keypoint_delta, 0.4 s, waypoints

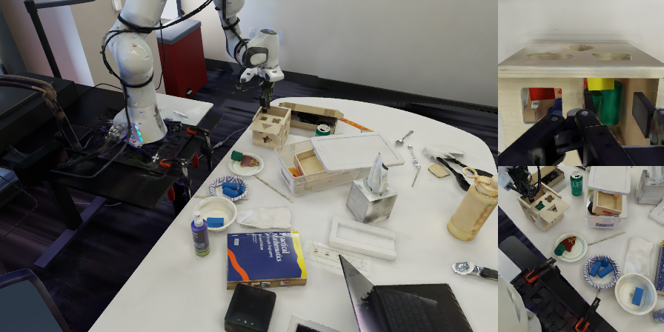R 77 837 1366, -1 100 -1, 33 1 94, 37. Camera 984, 0 65 76, 100 0 0

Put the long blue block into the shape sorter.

R500500498499502498502500507
